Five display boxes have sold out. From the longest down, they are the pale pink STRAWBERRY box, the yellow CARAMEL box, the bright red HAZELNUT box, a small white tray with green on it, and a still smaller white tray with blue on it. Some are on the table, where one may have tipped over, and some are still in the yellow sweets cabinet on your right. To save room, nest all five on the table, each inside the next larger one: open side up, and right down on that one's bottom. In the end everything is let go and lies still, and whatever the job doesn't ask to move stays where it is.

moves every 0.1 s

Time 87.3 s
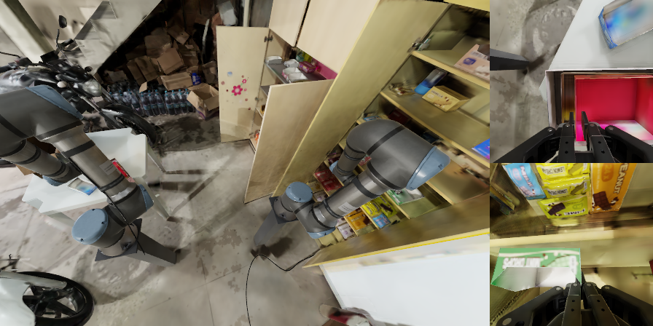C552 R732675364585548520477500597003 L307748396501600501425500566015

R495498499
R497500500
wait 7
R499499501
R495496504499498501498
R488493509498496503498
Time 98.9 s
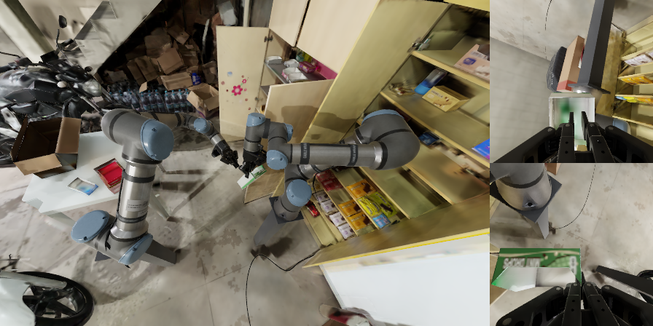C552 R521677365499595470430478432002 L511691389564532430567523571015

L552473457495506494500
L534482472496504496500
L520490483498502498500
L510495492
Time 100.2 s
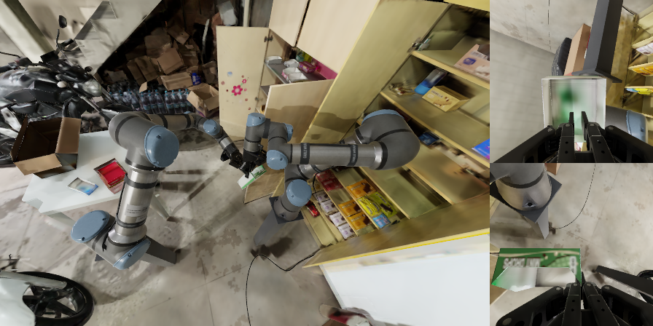C552 R521677365499595470430478432002 L522686380562527426570523567019

L507499490501500501538
L507498489501500501527
L507499490501500501513
L506499491
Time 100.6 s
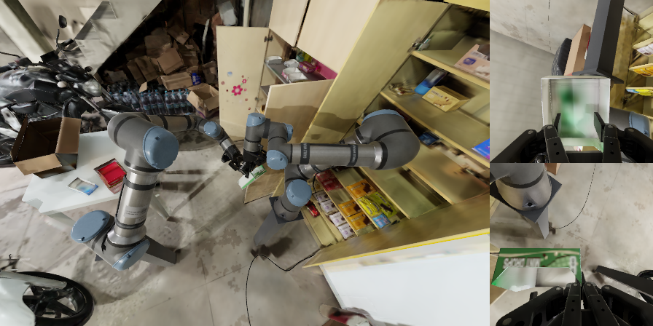C552 R521677365499595470430478432002 L524686377562527426570523567052

L506499492
L506500492
L505500493
L505500494
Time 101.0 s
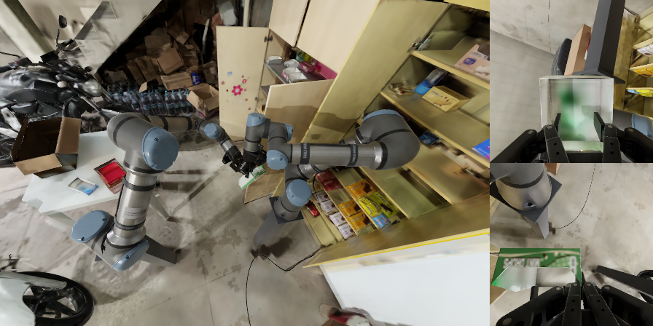C552 R521677365499595470430478432002 L525686375562528426570523568052

L504500494
L504499495
L503499496
L503499496
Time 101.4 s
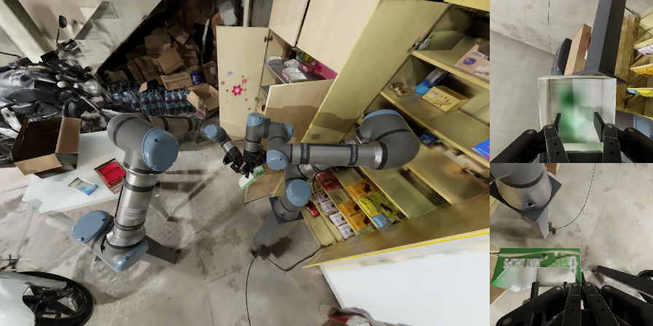C552 R521677365499595470430478432002 L526687374562528426570523568052

L503499497
L503499497
L503499497
L502499497
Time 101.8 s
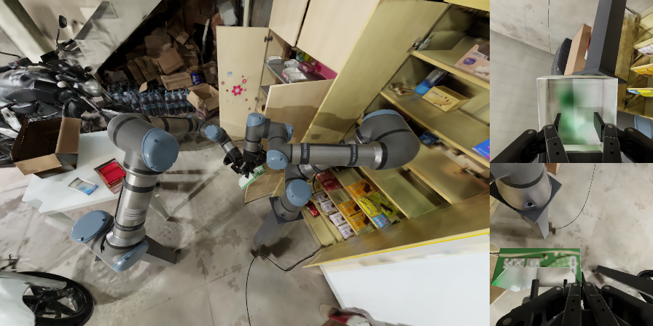C552 R520677365499595470430478432002 L527687373562528426570523568052

L502500497
L502500497
L502500497
L503499497
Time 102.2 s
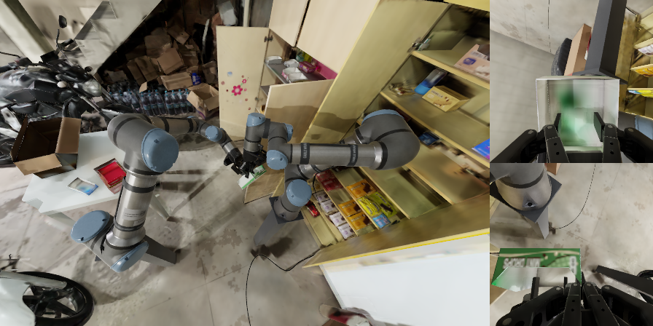C552 R520677365499595470430478432002 L527687372562528426570523568052

L503499497
L503499497
L502499498501499500536
L501499499501499500536
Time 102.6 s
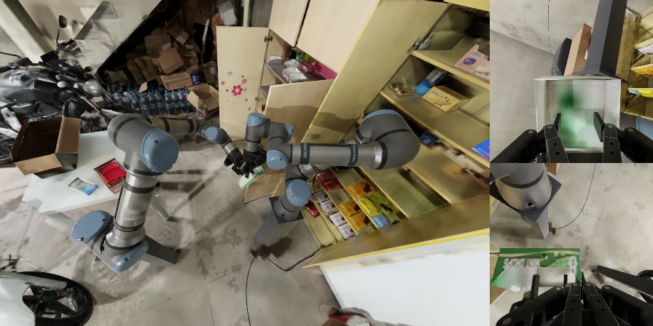C552 R520677365499595470430478432002 L528687372562528427570523568052

L500498499501500500536
L500498500500500500536
L500498500500500499525
L500498500500500499513
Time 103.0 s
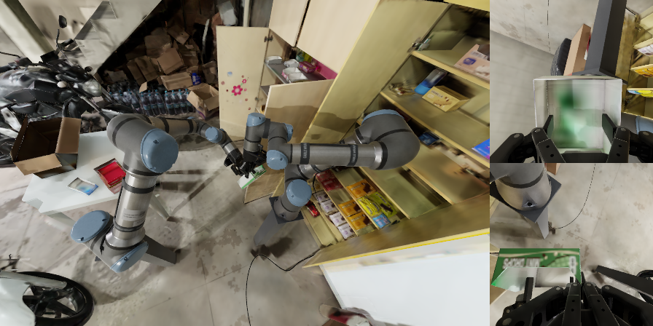C552 R520677365499595470430477432003 L528687371562528427570523568074

L500498500500500499513
L500499501500500500513
L500499500500500500513
L500499501500500500513
L500499500500500500513
L500499501500500500513
L500499501500500500513
L500499500500500500513
L500500500500500500513
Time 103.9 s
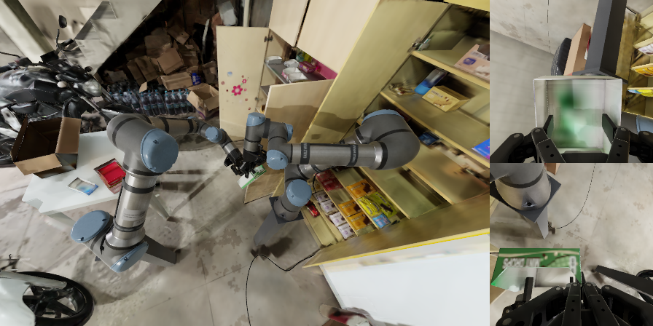C552 R520677365498595470430477432003 L528687371562528427570523568074

R501502501 L501500500500500500513
R501502501 L501500500500500500513
R501502501 L500500500500500500513
R501502501 L500500500500500500513
R501502500 L500500500500500500513
L500500500500500500513
L500500500500500500513
R501502500 L500500500500500500513
R501502501 L500500500500500500513
R501501501 L500500500500500500513
R501501501 L500500500500500500513
R501501500 L500500500500500500513
R501501500500500499528 L500500500500500500513
R501501500500500499528 L500500500500500500513
R501501500500500499528 L500500500500500500513
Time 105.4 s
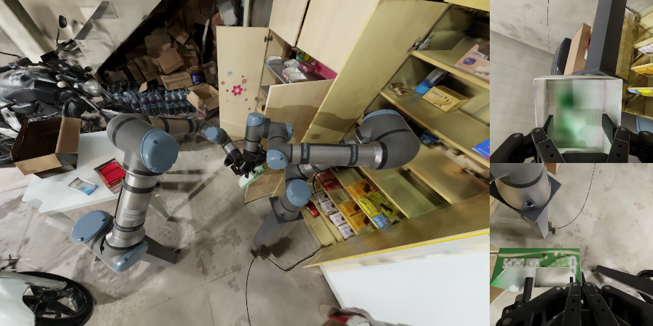C552 R520677365499595470430478432007 L528687372562528427570523568074

R501501500500500499528 L500500500500500500513
R501501500500500500518 L500501500500500500513
L500501500500500500513
L500501500500500500513
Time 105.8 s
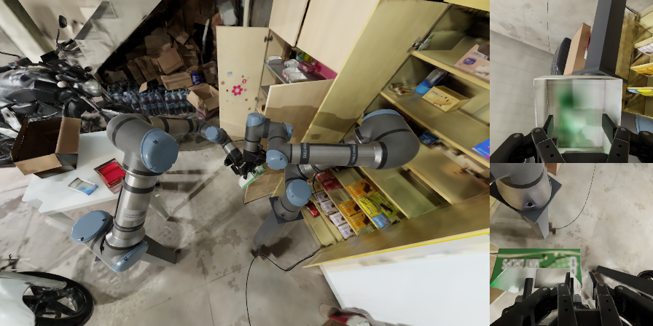C552 R520677365499595470430478432031 L528687372562528427570522568074

L500501500500500500513
L500501500500500500513
L500501499500500500513
L500501499500500500513
L500501499500500500513
L500501499500500500513
L500501500500500500513
L500500500500500500513
L500500500500500500513
L500500500500500500513
R499495502 L500500500500500500513
R499491504 L500500500500500500513
R499486505 L500500500500500500513
R499483506 L500500500500500500513
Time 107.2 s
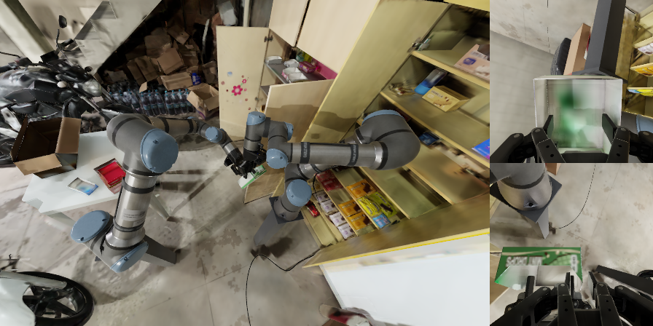C552 R520675365499595470430478432031 L528687371562528427570522568074

R499482507 L500500500500500500513
R499481507 L500500500500500500513
R499481507 L500500500500500500513
R499481507 L500500500500500500513
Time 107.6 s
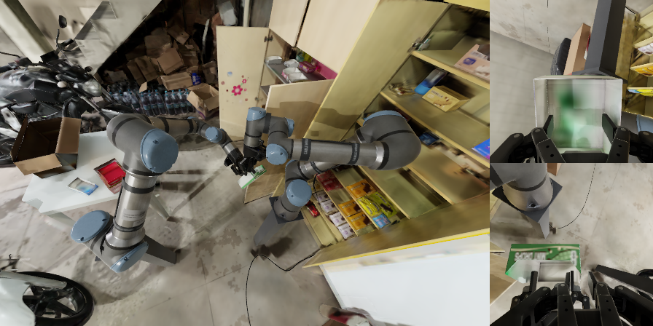C552 R520671367499595470430478432031 L528687371562528427570522568074

R499481507 L500500500500500500513
R499481508 L500500500500500500513
R498481508 L500500500500500500513
R498481508 L500500500500500500513
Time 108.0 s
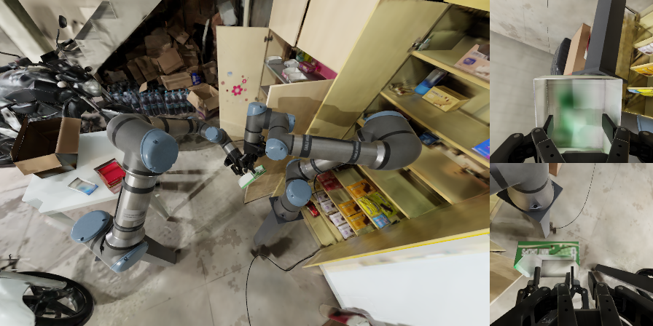C552 R520667369499595470430478432031 L528687371562528427570522568074

R499486506 L500500500500500500513
R499490504 L500500500500500500513
R500494502 L500500500500500500513
R500497501 L500500500500500500513
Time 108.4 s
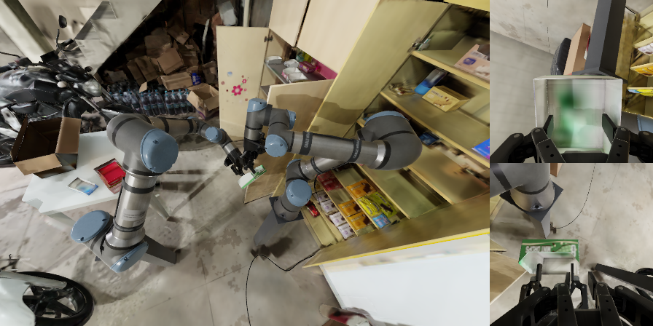C552 R520664370499595470430478432031 L528687371562528427570522568074

L500500500500500500513
L500500500500500500513
L500500500500500500513
L500500500500500500513
L495502505501500500513
L483508518505499500513
L463517538510499499513
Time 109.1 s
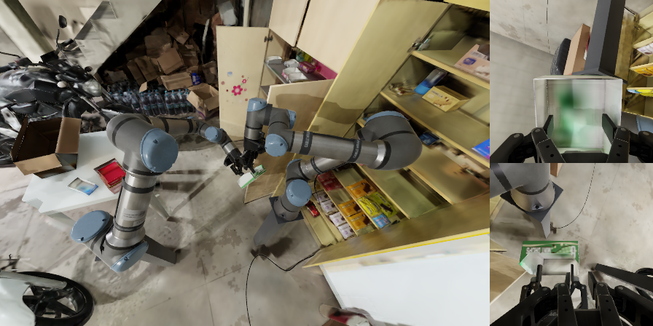C552 R520663370499595470430478432031 L527688373562529427570522568074

L436529562517498498513
L407540585524498498513
L419534572520498499513
L395543585525498501513
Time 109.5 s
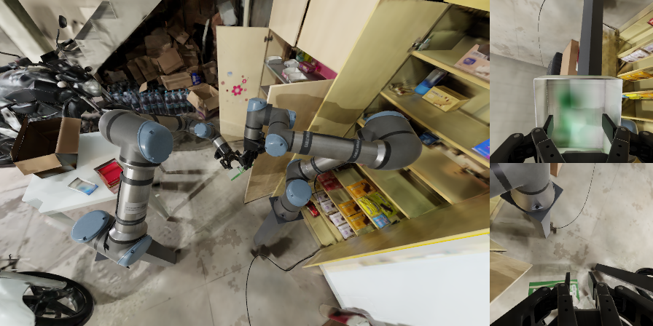C552 R520663370499595470430478432031 L509696390564539434569509572074

L419532563519499501513
L388542577524498503513
L411532559518499503513
L374544574524498506513
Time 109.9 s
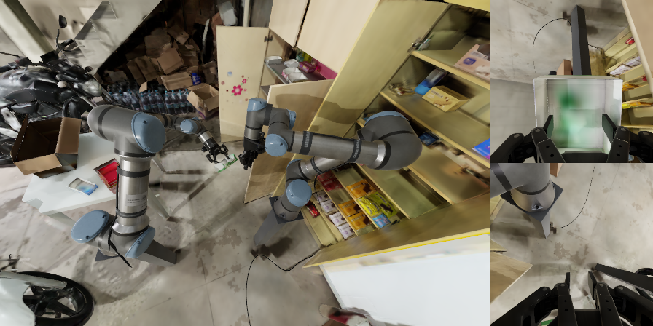C552 R520663370499595470430478432031 L486705407564551443568498574074

L399534556519499505513
L358545568525498509513
L388535551519499508513
L344545558524498512513
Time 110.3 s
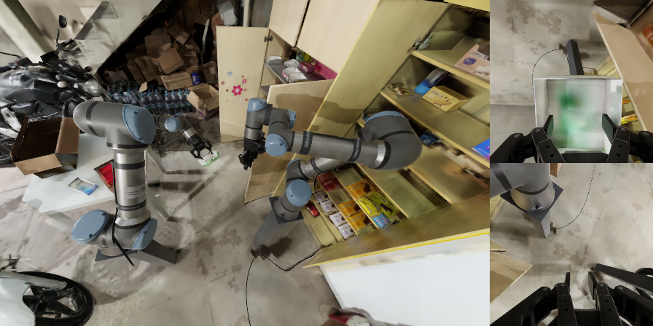C552 R520663370499595470430478432031 L457715422562564454567488573074

L377534543518499510513
L407525530513499508513
L370531532516499513513
L397524523513499510513
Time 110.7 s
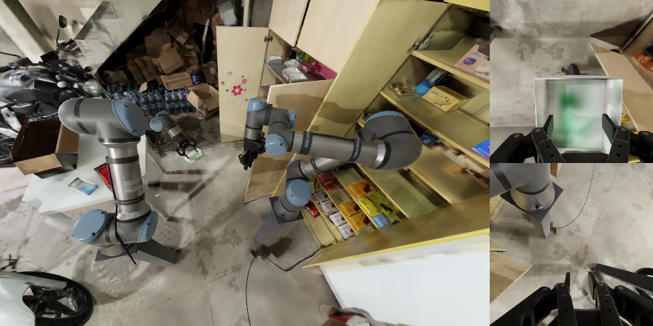C552 R520664370499595470430478432031 L429723431556574464568484572074

L342534525517498517513
L373526517514498514513
L329531510515498520513
L367523504511498516513
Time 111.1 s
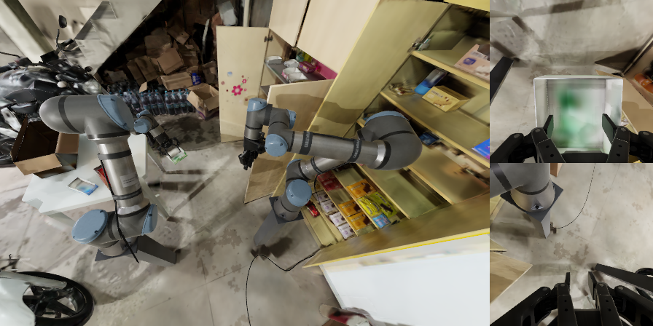C552 R520664370499595470430478432031 L395730436547585475569483571074

L400516501508499512513
L369519491508498517513
L398514491506498513513
L354517478507497519513
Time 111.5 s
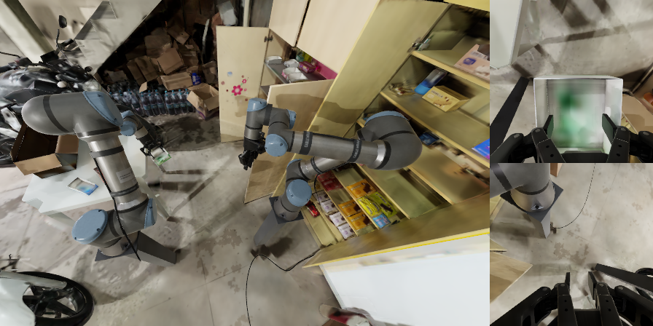C552 R520664370499595470430478432031 L370735436538591481569486571074

L385512480505498516513
L356512464505497520513
L390508470503498516513
L371507455502497519513
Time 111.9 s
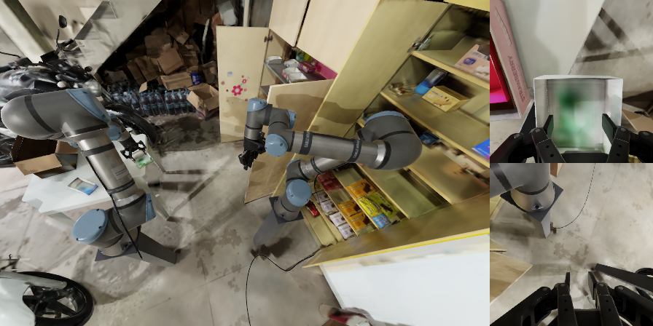C552 R520664370499595470430478432031 L336738429523596486569494572074

L404505464501498514513
L392503452500497516513
L393502446498496517513
L398500444498496516513
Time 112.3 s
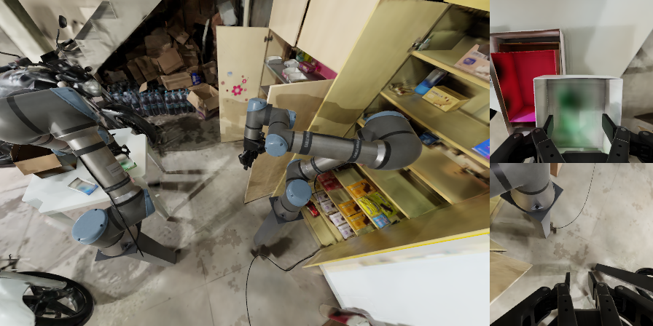C552 R520664370499595470430478432031 L310740419510599487568503574074

L417499452497497513513
L444498466498498509513
L467498479499499505513
L482498488499499503513
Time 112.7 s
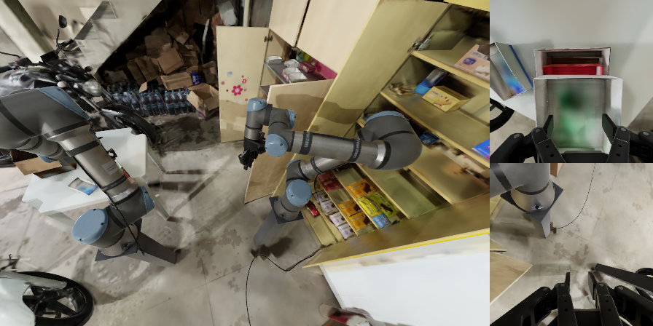C552 R520664370499595470430478432031 L295740409502599485565510575074

L491498494500500502513
L495499497500500501513
L497499499500500501513
L498499499500500500513
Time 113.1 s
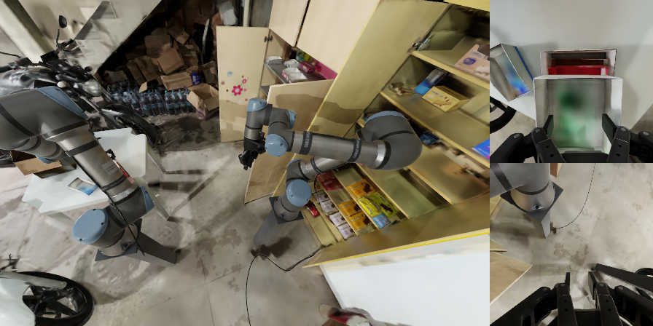C552 R520664370499595470430478432031 L293739408501599485565510575074

L499499500500500500513
L500499500500500500513
L500500500500500500513
L501500501500500500513
L500505500500500500513
L500509499501500500513
L499510499501500500513
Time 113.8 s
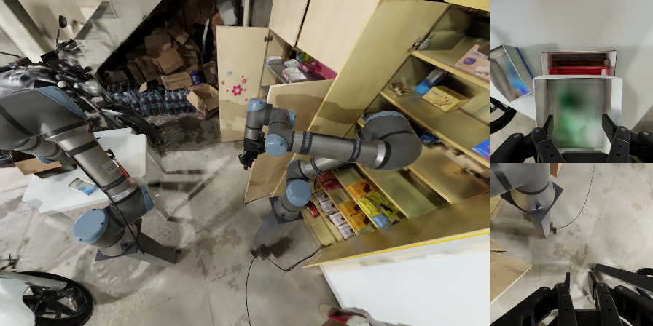C552 R520664370499595470430478432031 L292740408500599486565511575074

L500513498500500500513
L500515498500500499513
L501513498500500499513
L501513500500500499513
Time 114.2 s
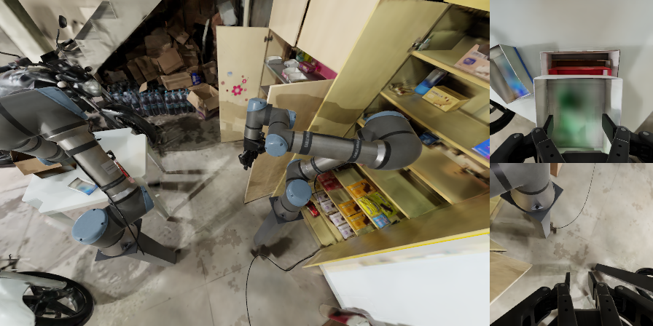C552 R520664370499595470430478432031 L292742408501599486565510575074

L501513502500500500513
L501511502500500500513
L501510505500499500513
L500508506500499500513
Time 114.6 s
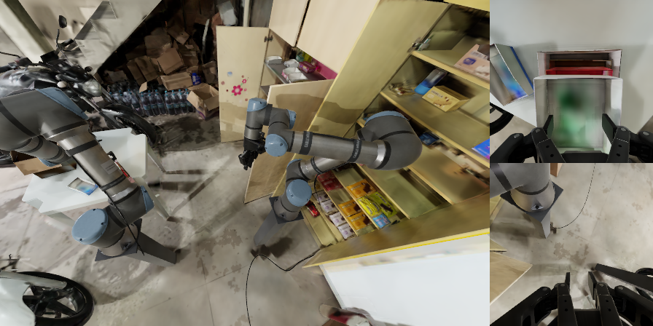C552 R520664370499595470430478432031 L292744408501599486565510575074

L500506507500499500513
L500507506502500500513
L500507504503500500513
L501508503504500500513
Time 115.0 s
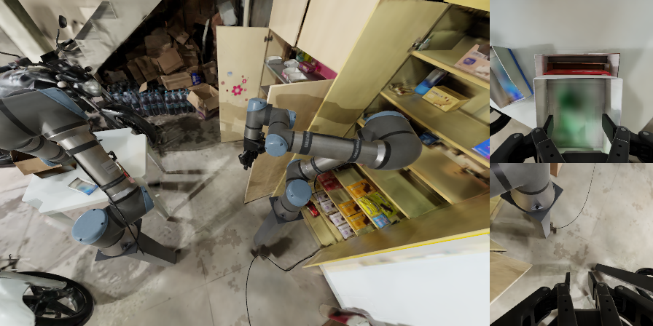C552 R520664370499595470430478432031 L292745410500599487565510576074

L501508501504500499513
L501508499504500499513
L501507499504500499513
L501507498504500499513
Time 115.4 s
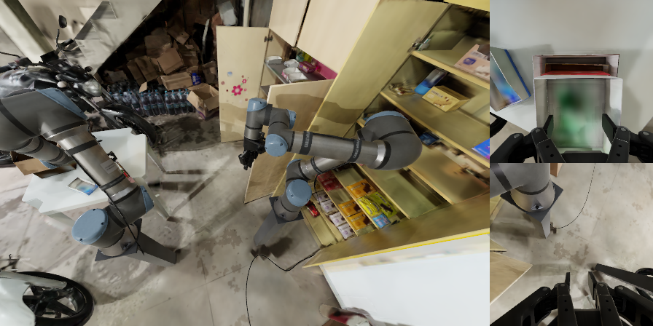C552 R520664370499595470430478432031 L292747410501600491565507576074

L502507498504500500513
L502507498504500500513
L502506499503500500513
L501506499503500500513
